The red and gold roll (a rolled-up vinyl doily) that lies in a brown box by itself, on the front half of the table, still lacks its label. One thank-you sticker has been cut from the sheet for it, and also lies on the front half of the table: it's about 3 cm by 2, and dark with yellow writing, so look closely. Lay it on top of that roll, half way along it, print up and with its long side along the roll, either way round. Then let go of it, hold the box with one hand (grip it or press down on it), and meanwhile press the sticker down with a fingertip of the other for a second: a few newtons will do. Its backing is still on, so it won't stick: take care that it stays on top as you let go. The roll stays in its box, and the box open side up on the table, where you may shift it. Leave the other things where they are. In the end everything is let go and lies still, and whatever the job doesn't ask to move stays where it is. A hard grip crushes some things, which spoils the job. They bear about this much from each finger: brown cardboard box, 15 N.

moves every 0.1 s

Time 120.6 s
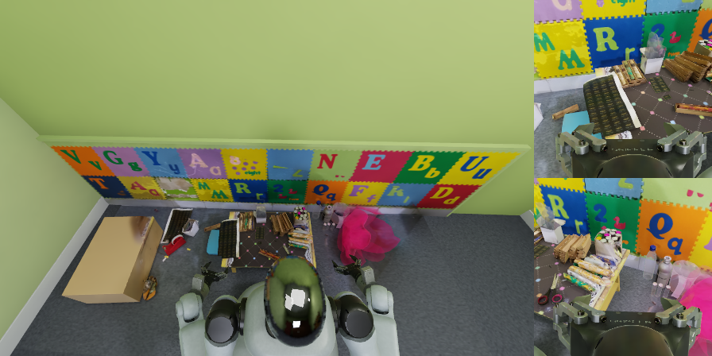C549 R595791357478560577596499527102e589750209 L433795348521560577597498475102e449757208

R491501502499497500460 L505501505498503501460
R483502503498495499460 L510502509496507501460
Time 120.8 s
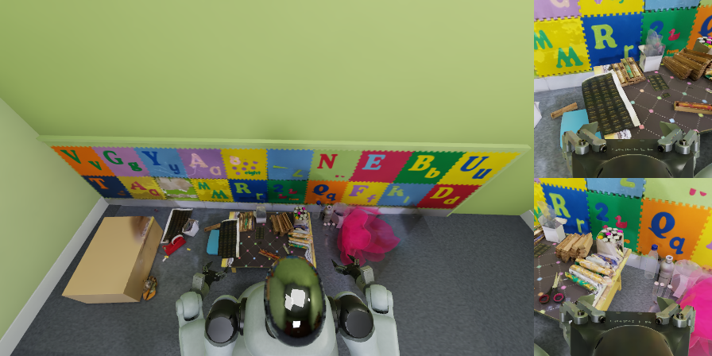C549 R594791357477561576596499529083e591750210 L434795349523562575596498473082e445757209

R468504506497490499460e534493510 L518503518494513502460e437499522
R457505509496486499466e546493518 L522506523491517504460e390467530
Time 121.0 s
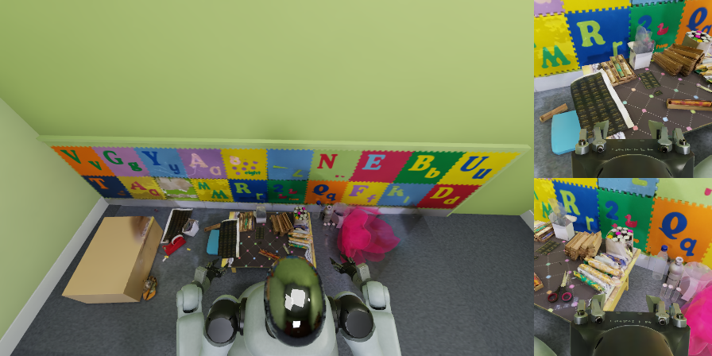C549 R587792358472563573593500536056e598749212 L438795353529565570593497464055e429754214

R450510508495483498478 L526508526490520506468
R447510510495483497488 L528515523488522507481
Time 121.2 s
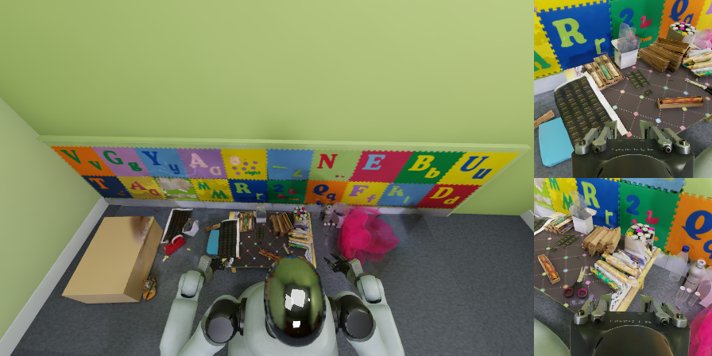C549 R580794359467565568590500544042e605749216 L442795358535569564589498454035e407745222

R445512510495483497500 L527519523488522509494e405432597
R445511511496482497500e586469569 L524517526490521510500e431435608
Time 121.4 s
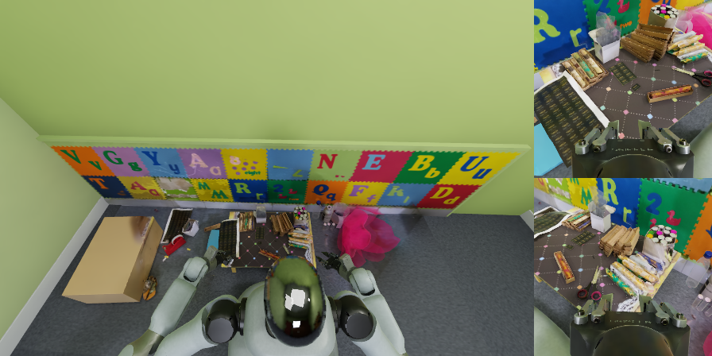C549 R566797363459569560583500556039e621747229 L449799364541577548578497438029e384729246

R447518507495481496500e582464584 L525517527491522510500
R450522506495481494500 L522517529491521510500
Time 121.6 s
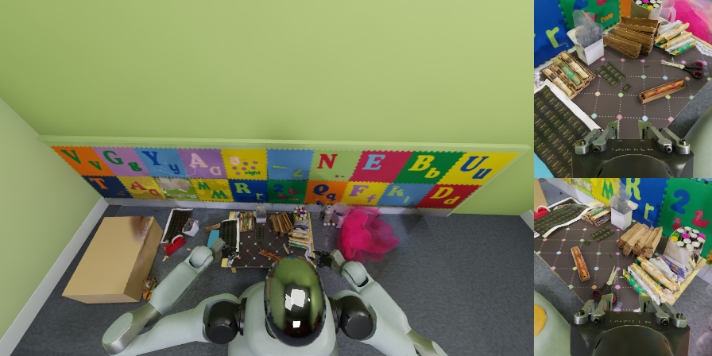C549 R555801364454572552575500566039e636740246 L455802368544581540570497429029e377720263

R451522507495482494500 L521521531491523513500e496480603
R451520509496483495500e525487597 L523524539490527517500e506470625
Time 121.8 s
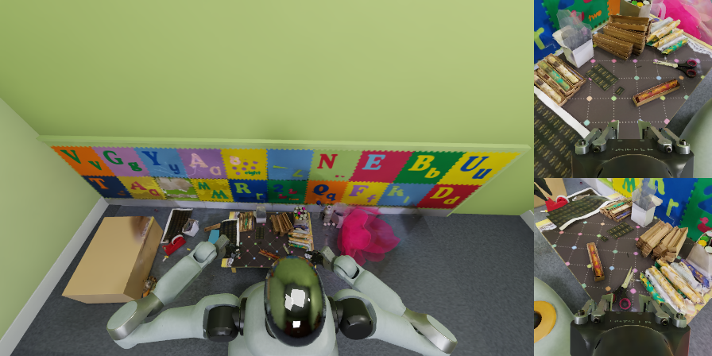C549 R545805365450575543567501575039e643738264 L460804370546582535566495425029e376721272

R454522511497483494500 L525530547490533521500e517459647
R452525512498483494500e499495596 L525536554490538527500e531455663
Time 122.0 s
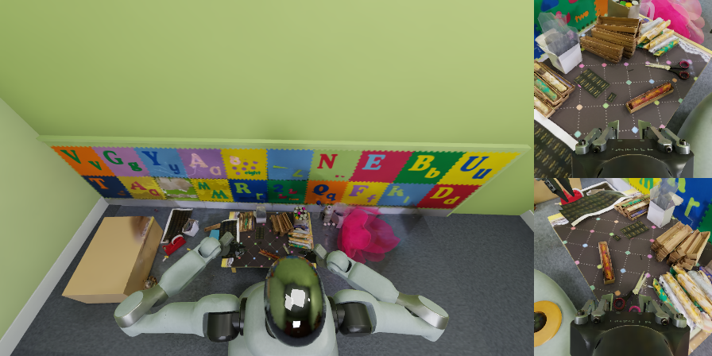C549 R536809366448577537560501580039e644737279 L467806372550582529559492420029e377724282

R451531513498482493500e489497598 L522543562491543533500e547450675
R449534516498482493500e478500598 L516549568493546538500e565443680
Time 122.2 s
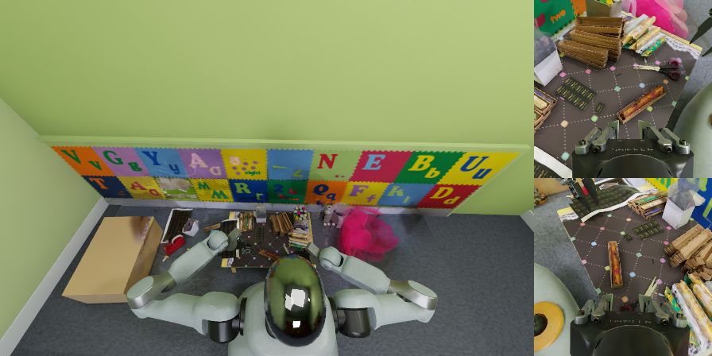C549 R530812367447579532554502584039e643737289 L474810374552583521551490415029e379726292

R454537516499484493500e473505583 L503553568497543540500e574440666
R463534516500488494500e471509562 L490553567500538539500e578442641
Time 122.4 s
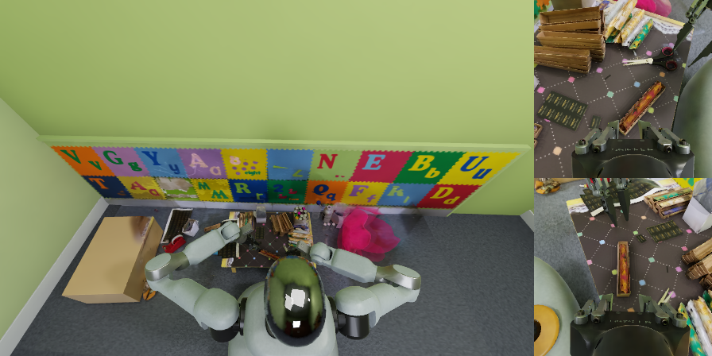C549 R520820369447581525544501590039e638739306 L483818379546588508533491406029e387724315

R479524510500494497500 L477541556502526531500e564453596
R489516505 L477526537503511518500e538474546
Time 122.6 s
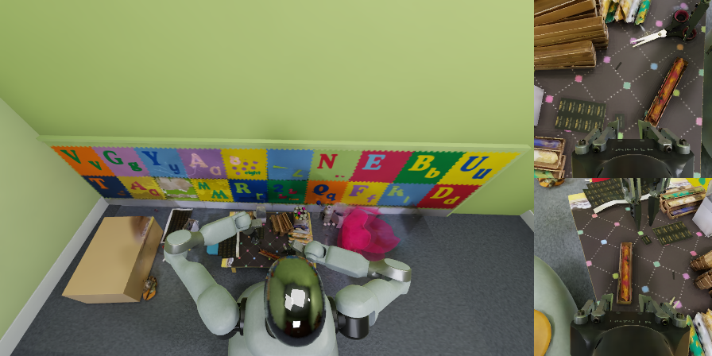C549 R515825371448582523540500592039e634741314 L481826391527596502512498401029e401714337

R496509502 L486513513501501506500
R498503501e499495507 L496505500
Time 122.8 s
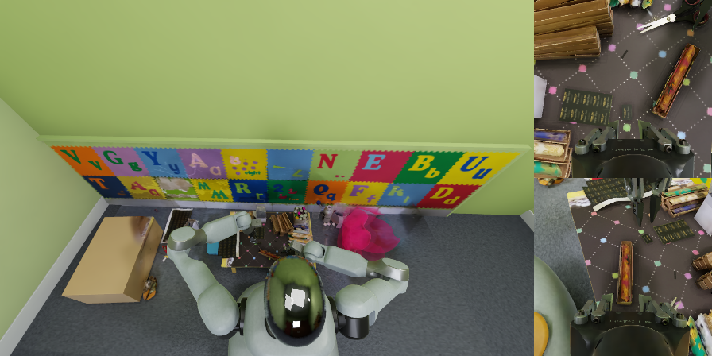C549 R514827372448583522539500592039e632742315 L477830394521598502511500401029e404712340

Re500494506
hold
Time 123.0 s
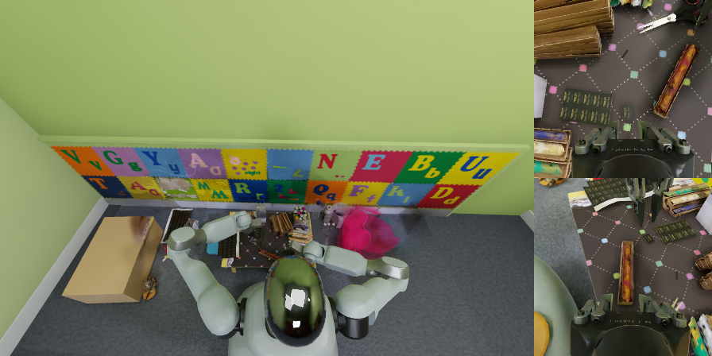C549 R514827371448583522539500592039e632740316 L477830394521598502512500401029e404712340

hold
hold
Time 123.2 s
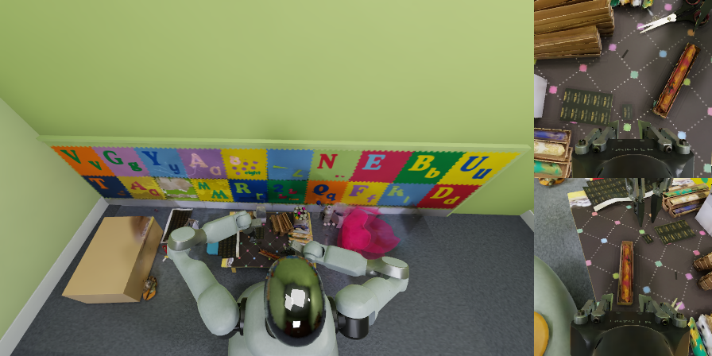C549 R514827372448583522539500592039e632740316 L477830394521598502512499401029e404712340

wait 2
L504505501
L508510501
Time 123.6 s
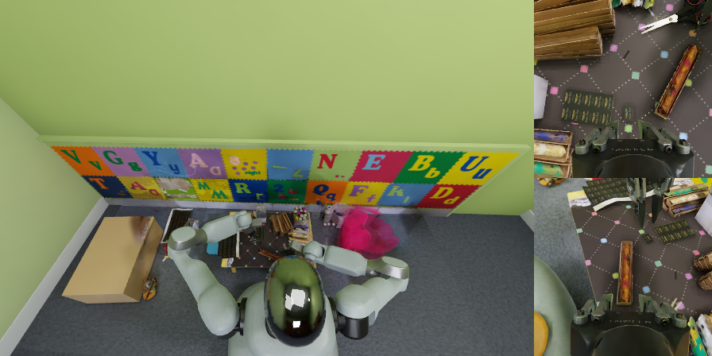C549 R514827372448583522539500592039e632740316 L478831394521598502512500401029e405713341

L509515500500499500500
L508518500
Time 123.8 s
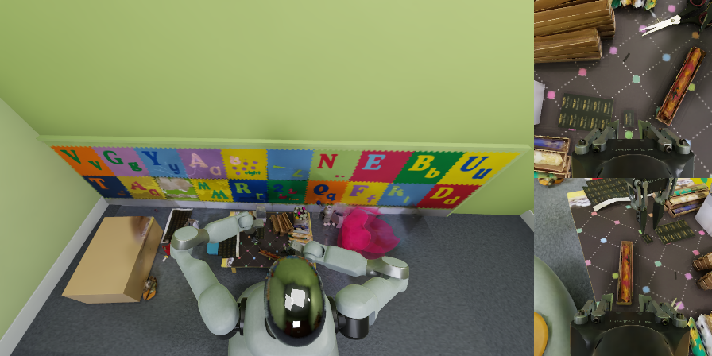C549 R514827372448583522539500592039e632740316 L480834395521598503512500401029e407715342

L504515499e509499508
L502511499e508494507
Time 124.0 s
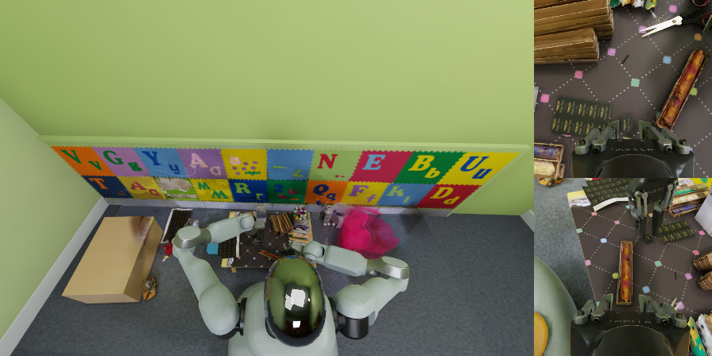C549 R514827372448583522539500592039e632740316 L481836394522597502513499401029e408715343

L497507501
L498505502
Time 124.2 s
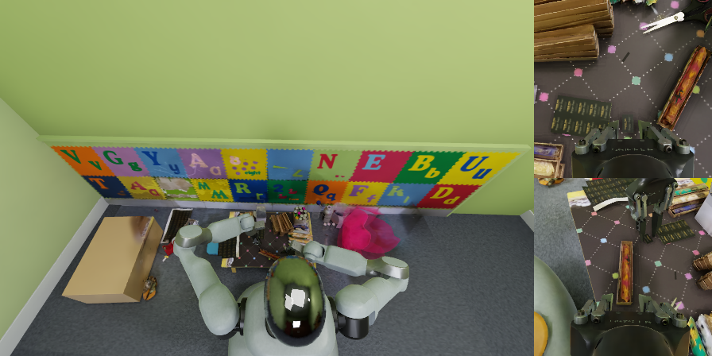C549 R514827372448583522539500592039e632740316 L481838395521598502513500401029e409715344

L499503500
L499502499e502496502
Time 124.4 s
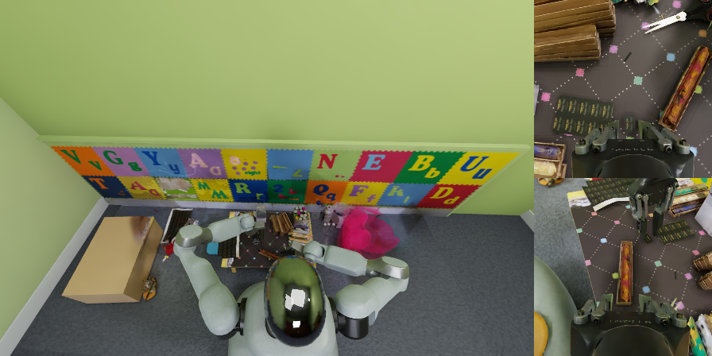C549 R514827372448583522539500592039e632740316 L481838395521598502513500401029e409714344

L499502498e501496502
hold
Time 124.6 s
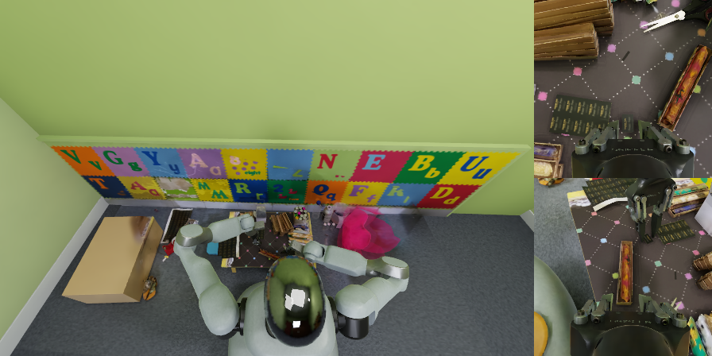C549 R514827372448583522539500592039e632740316 L481839394521598502513499401029e410714344

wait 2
L500501500
L500502501
hold
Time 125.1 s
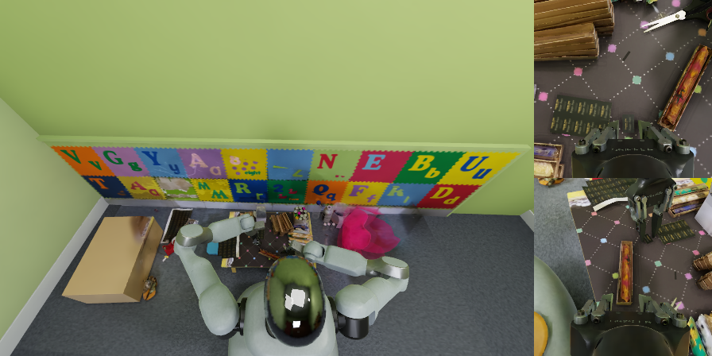C549 R514827372448583522539500592039e632740316 L481839395521598502513500401029e410714345

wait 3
L499502499
L499503499
L499502499
L499502499e502497502
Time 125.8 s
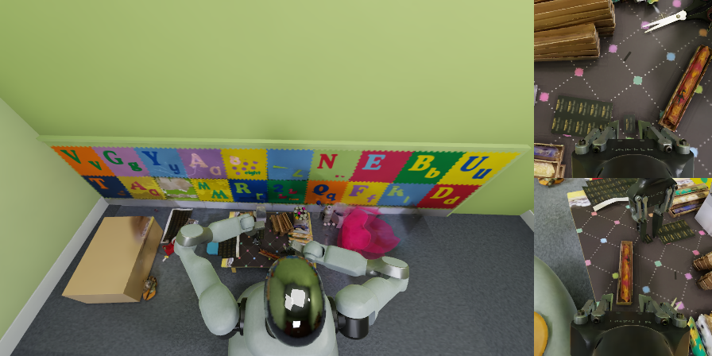C549 R514827372448583522539500592039e632740316 L481839395522598503513500401029e410714345

L499502499
L498502499
